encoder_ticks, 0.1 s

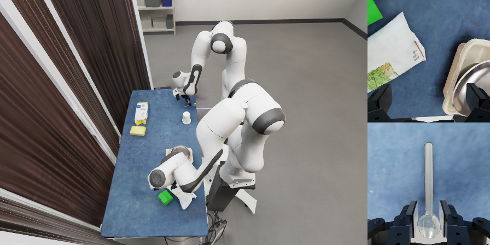R joints 15 8 -28 -159 -12 150 -66, 295 -353 36, -29 -10 -95, 31 -95 0, 24. L joints 17 -5 6 -150 -24 127 -25, 358 335 149, -9 -41 -91, 38 -86 35, 78. Camera 265 714 1116, 5 -62 -78, -100 -7 -1
2215,2143,1724,241,1913,3758,1295,24,2241,1988,2120,347,1771,3489,1762,78

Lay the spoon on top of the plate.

2209,2175,1737,247,1939,3782,1277,22,2257,2105,2125,446,1837,3496,1622,78
